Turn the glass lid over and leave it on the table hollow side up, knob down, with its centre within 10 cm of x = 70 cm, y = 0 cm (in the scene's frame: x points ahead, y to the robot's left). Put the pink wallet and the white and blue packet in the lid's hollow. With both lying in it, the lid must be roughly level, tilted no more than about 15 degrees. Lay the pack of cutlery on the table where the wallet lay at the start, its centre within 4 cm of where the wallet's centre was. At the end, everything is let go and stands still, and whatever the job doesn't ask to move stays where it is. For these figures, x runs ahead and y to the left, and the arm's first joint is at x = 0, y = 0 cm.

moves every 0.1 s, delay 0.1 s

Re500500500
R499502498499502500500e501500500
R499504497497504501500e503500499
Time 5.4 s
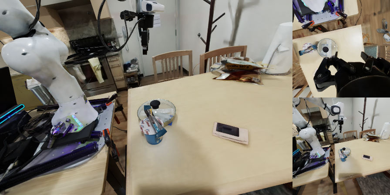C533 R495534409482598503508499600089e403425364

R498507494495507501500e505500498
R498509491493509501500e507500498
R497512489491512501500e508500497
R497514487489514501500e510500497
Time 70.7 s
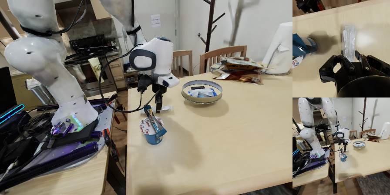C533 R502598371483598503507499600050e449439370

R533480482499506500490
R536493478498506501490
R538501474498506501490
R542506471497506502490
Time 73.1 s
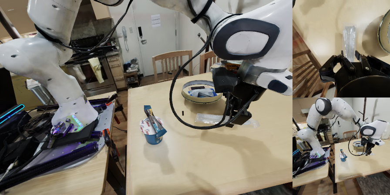C533 R566591326485599507536499593050e476468355

R520533494499503501490
R514532498499503501490
R510531501
R508529502
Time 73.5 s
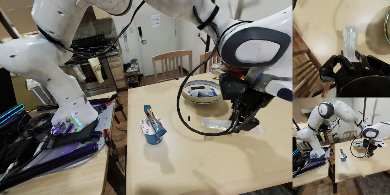C533 R569595324484599507538499593050e479474353

R507528502
R507527502
R507527502
R507526502
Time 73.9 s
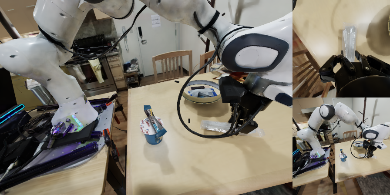C533 R569598324484598507538500593050e480476353

R507524502
R508521502
R508519502
R508519502
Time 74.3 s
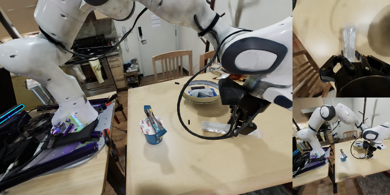C533 R570600324483598507538500592050e480478353

R507517502
R505514501
R504508500
R502502499
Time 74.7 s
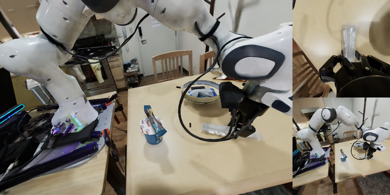C533 R571605325484598507539500592050e481481353

R501498499
R499497500
R498497501
R498498501
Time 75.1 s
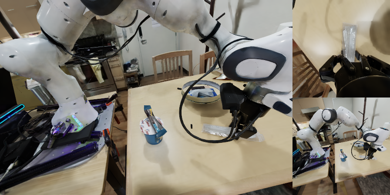C533 R572604324484599507540500592050e482482353

R498498501
R498498501
R498498501
R498498501
R498498501
R498498501500500501529
R498498501500500501529
R498498501500500501529
R498498501500500501521
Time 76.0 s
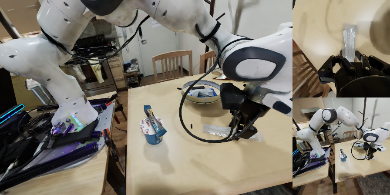C533 R572604324484599507540500592068e482482353

R497498501500500501511
R497499501
R497499501
R498500500
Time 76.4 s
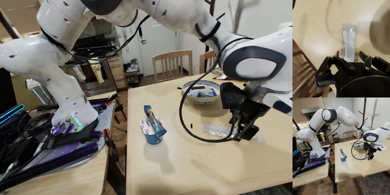C533 R572604325484598507540500592080e482482353

R498500500
hold
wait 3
R499487500
R499475500
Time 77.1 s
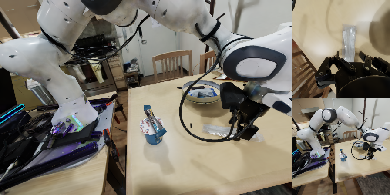C533 R571604325483598507540500592080e481480353

R499456499
R499442498
R497436497
R496436497
